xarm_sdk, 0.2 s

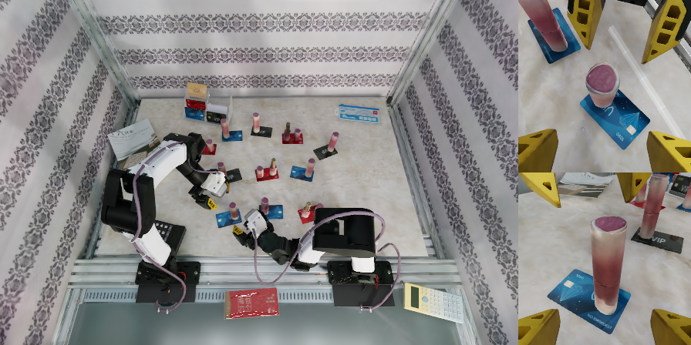R 154 65 59, 68 68 -27, 71 -71 1, 58. L 215 140 108, -33 -55 -77, -87 50 1, 57. Camera -174 0 957, 50 1 -87, 0 -100 -2
right.set_servo_cartesian([153.6, 64.7, 59.4, 177.6, -74.4, 47.4])
right.set_gripper_position(528)
left.set_servo_cartesian([215.4, 140.1, 108.3, 179.2, -40.0, -119.5])
left.set_gripper_position(520)

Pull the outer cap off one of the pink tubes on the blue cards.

right.set_servo_cartesian([153.9, 64.4, 59.5, 177.4, -74.4, 47.4])
right.set_gripper_position(527)
left.set_gripper_position(529)
